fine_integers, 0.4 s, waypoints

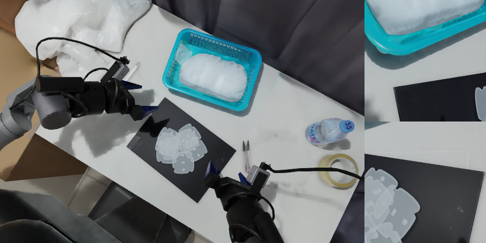R 309 -154 115, 49 47 -73, 21 -88 -43, 103. L 357 157 109, 60 -49 -63, -27 -87 42, 103. Camera 260 -54 919, 11 10 -99, 56 -83 -2
30920,-15442,11537,-25401,-1101,-7467,10340,35719,15650,10926,24489,-1397,9488,10340

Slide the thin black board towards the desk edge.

36132,-12083,9720,-23765,-546,-3357,10340,37653,11421,9513,23463,-1473,3686,10340
